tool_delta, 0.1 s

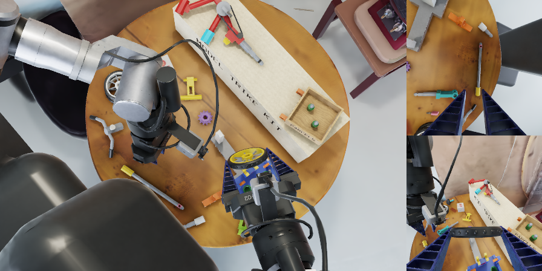R 85 993 116, -28 40 87, 95 1 30, 80. L -98 1151 138, 9 92 -38, -47 -30 -83, 28. Camera 1312, 0 99 16, 100 0 0

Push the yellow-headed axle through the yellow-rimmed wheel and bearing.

R500500500500500500460 L486506512504496503499
